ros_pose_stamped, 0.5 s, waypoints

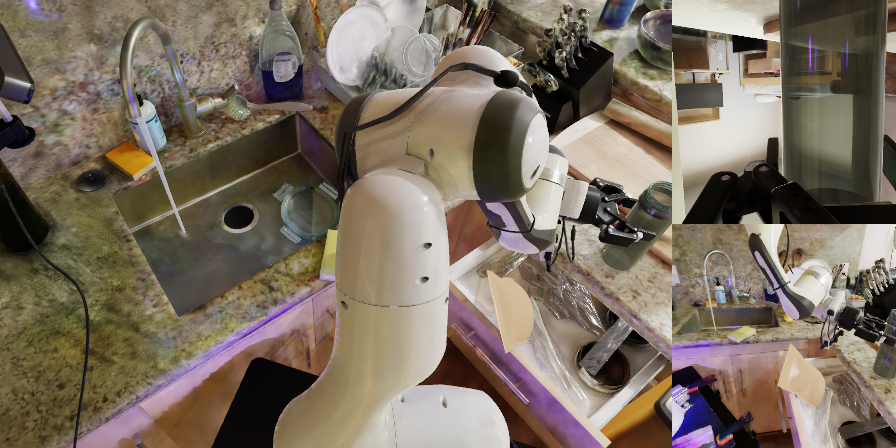R 571 -362 290, 16 -97 -20, 99 17 -1, 71. Camera -158 12 1023, 58 19 -79, 31 -95 0
pose: {position: {x: 0.5711, y: -0.3617, z: 0.2897}, orientation: {x: 0.498, y: 0.595, z: -0.409, w: 0.480}}
gripper: {position: 0.0713}

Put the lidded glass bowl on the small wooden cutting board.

pose: {position: {x: 0.5695, y: -0.3594, z: 0.2923}, orientation: {x: 0.499, y: 0.594, z: -0.409, w: 0.481}}
gripper: {position: 0.0886}
